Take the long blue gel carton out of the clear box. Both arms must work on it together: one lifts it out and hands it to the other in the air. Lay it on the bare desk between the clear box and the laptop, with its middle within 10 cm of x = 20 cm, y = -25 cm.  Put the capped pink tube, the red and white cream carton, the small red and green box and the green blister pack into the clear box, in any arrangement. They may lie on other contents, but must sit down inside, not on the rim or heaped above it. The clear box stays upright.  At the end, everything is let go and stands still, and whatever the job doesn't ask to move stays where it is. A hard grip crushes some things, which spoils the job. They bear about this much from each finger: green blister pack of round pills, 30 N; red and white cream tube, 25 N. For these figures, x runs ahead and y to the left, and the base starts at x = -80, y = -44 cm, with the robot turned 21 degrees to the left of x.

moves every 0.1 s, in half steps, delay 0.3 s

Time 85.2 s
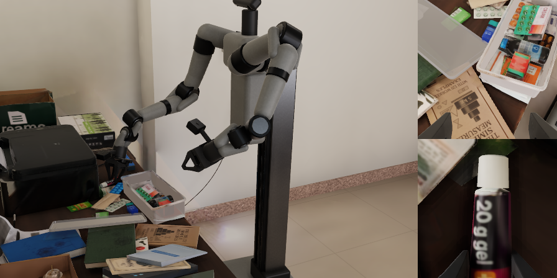C520 R406710694480592466415501553026e478636758 L484650595434558548559500581049e556559615

R502478501500500500495
R506458502500500500505
R513420506
R521398512
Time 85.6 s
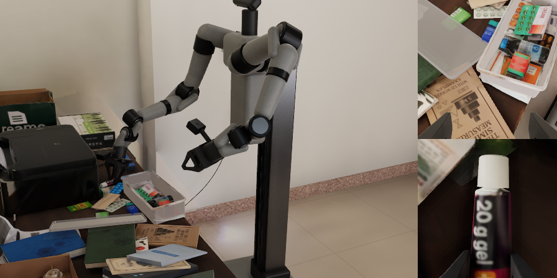C520 R406710694480592466415501553025e478636758 L484650595434558548559500581049e556559615

R515412512
R509440510
R506472508
R506488502
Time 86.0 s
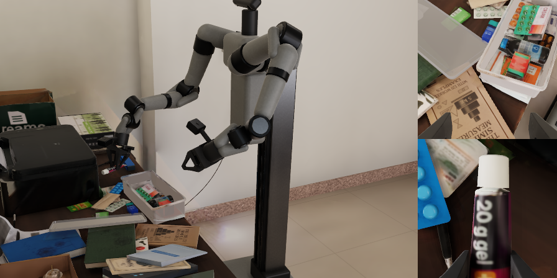C520 R408695695479591465415501553025e478635764 L484650595434558548559500581049e556559615

R502496501
R502496501
R503496499
R503496499
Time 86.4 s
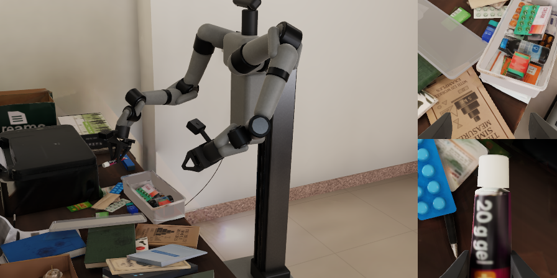C520 R409690696479592466415501553025e477634766 L484650595434558548559500581049e556559615

R502496501
R500494500
hold
hold
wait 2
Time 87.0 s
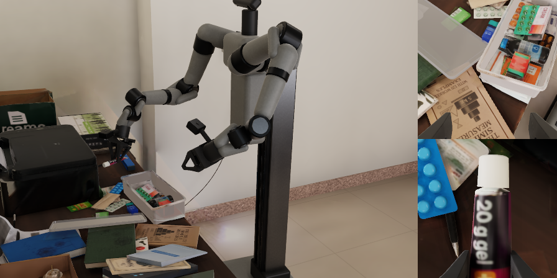C520 R409690696480592466415501553025e477634766 L484650595434558548559500581049e556559615

R507498492500492500500
R513498486500486500500
R522498474497474501500
R527498465497464501500
R529498464499460502500
R524496466501460503500
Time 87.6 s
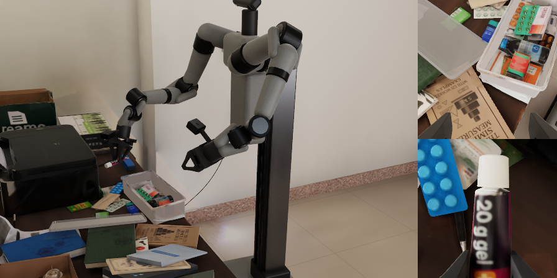C520 R411689695482592465413501549025e476633767 L484650595434558548559500581049e556559615

R521498469501462503500
R522498467501462503500
R524498466501462504500
R527498465501460504500
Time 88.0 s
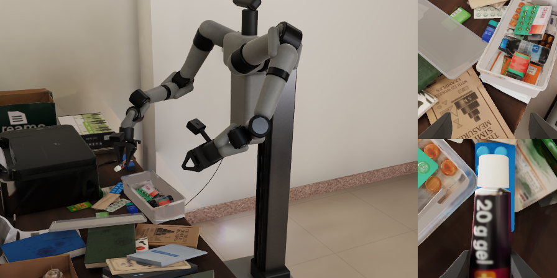C520 R419689685494591459402503520025e472626769 L484650595434558548559500581049e556559615

R527498465501460503500
R525498464501460503500
R527494459499460502500
R530496457497460501500
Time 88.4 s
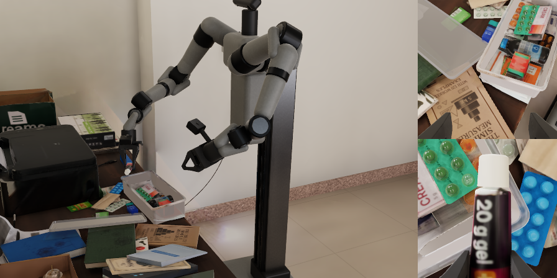C520 R425689678503591459400502496025e468621768 L484650595434558548559500581049e556559615

R530498457499460502500
R531500458499460502500
R532510452499470502500
R530524449499480502500
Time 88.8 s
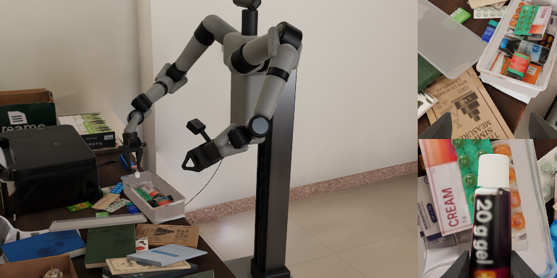C520 R432689670516591462406502465025e466617762 L484650595434558548559500581049e556559615

R526542462499490502500
R516550478
R511548493
R504538501
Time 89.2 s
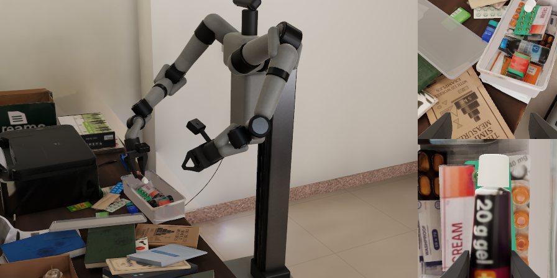C520 R438691661521591465414500448025e465617755 L484650595434558548559500581049e556559615

R499518497499500502514
R498506493497498501509
R498500493497498501505
R498502499
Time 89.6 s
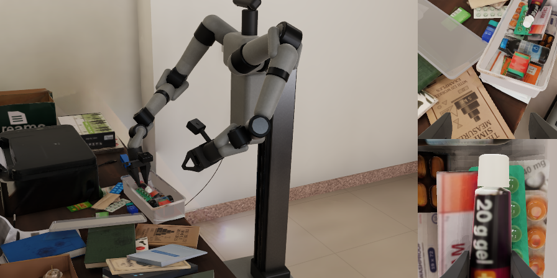C520 R440699661523591466415502447027e467620752 L484650595434558548559500581049e556559615

R498504499
R498504499
R497482503
R496460505
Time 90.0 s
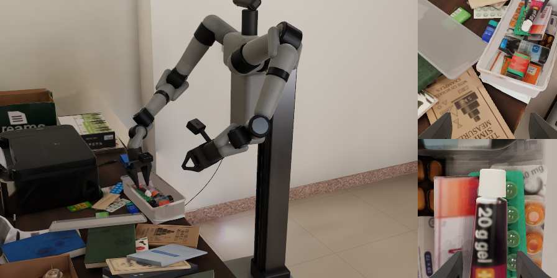C520 R440699660523591466415501447035e467620751 L484650595434558548559500581049e556559615

R494420513
R486392521
R486404516
R488434515
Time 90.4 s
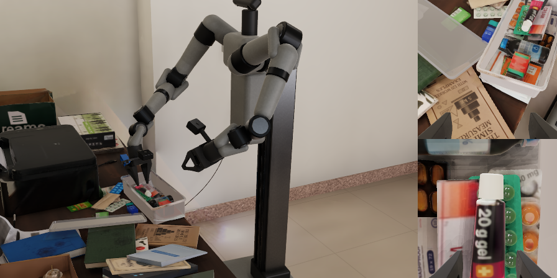C520 R440695660523591464415500447035e466619753 L484650595434558548559500581049e556559615

R497470509
R501492509
R503498503
R503498503
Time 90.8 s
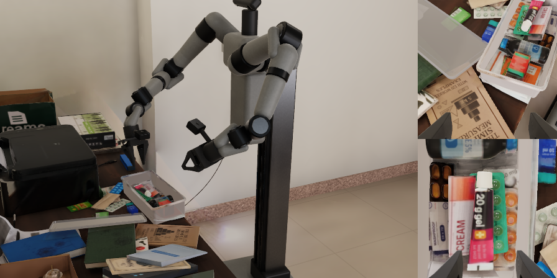C520 R437678662521591464415499447035e463611758 L484650595434558548559500581049e556559615

R503498503
R505498504
R503498503
hold
hold
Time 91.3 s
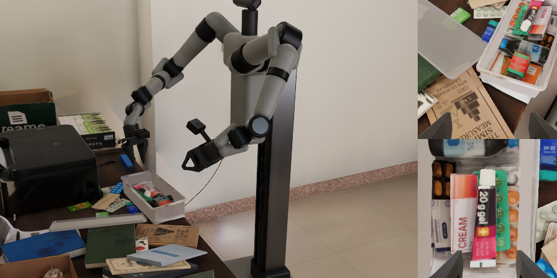C520 R437678662521591464415499447035e463611759 L484650595434558548559500581049e556559615

hold
hold
hold
hold
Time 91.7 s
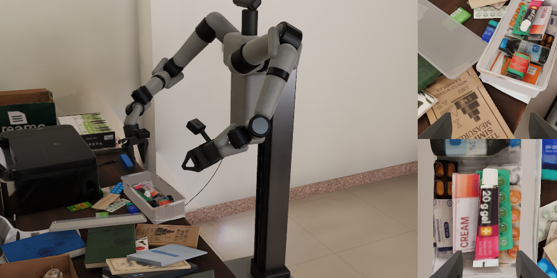C520 R437678662522591465415500447035e463611759 L484650595434558548559500581049e556559615

hold
hold
hold
hold
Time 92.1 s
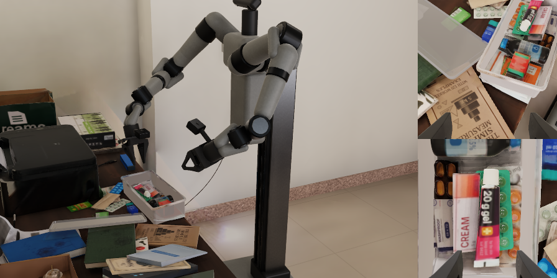C520 R437678662522591465415500447035e463611759 L484650595434558548559500581049e556559615

hold
hold
hold
hold
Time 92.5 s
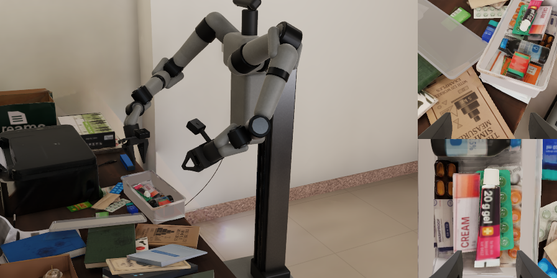C520 R437678662522591465415500447035e463611759 L484650595434558548559500581049e556559615

done
